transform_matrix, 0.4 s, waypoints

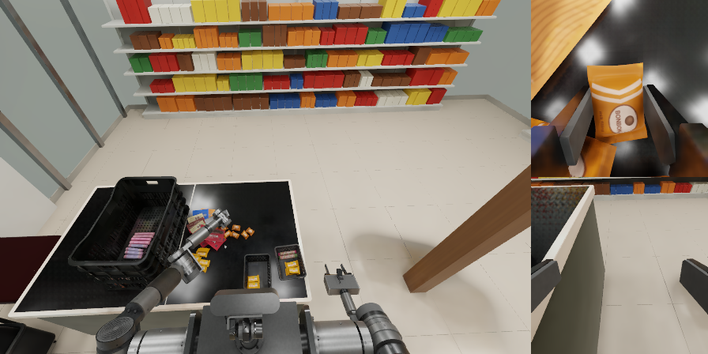R 374 -425 105, 93 -1 -37, -2 -100 -1, 80. L 747 276 19, 39 21 -90, 47 -88 0, 31. Camera -101 -47 1312, 70 -2 -71, -4 -100 -1
right matrix: 0.372 -0.017 0.928 0.374 -0.019 -1.000 -0.010 -0.425 0.928 -0.014 -0.372 0.105; gripper: 0.080
left matrix: 0.793 0.473 0.385 0.747 0.426 -0.881 0.206 0.276 0.437 0.001 -0.900 0.019; gripper: 0.031

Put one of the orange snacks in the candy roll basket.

right matrix: 0.373 -0.015 0.928 0.374 -0.019 -1.000 -0.009 -0.425 0.928 -0.014 -0.373 0.106; gripper: 0.079
left matrix: 0.784 0.474 0.401 0.751 0.427 -0.880 0.206 0.277 0.450 0.010 -0.893 0.035; gripper: 0.029
